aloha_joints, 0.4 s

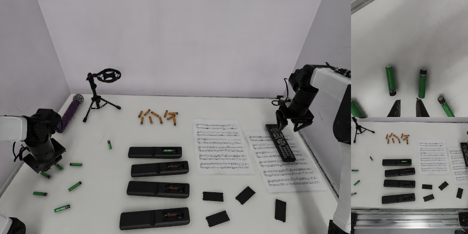R joints -4 127 112 -73 0 -6, 439 -427 93, 4 0 -100, -5 100 0, 62. L joints -3 84 45 -37 -14 -59, 277 431 51, 23 24 -94, 84 -54 6, 20. Camera -176 7 670, 76 0 -65, 1 -100 2
[-0.047, 1.471, 0.781, -0.644, -0.246, -1.030, 0.22, -0.066, 2.209, 1.951, -1.267, -0.007, -0.107, 0.66]

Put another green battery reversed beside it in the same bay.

[0.036, 1.465, 0.754, -0.575, -0.294, -1.001, 0.21, -0.066, 2.209, 1.951, -1.267, -0.007, -0.107, 0.66]
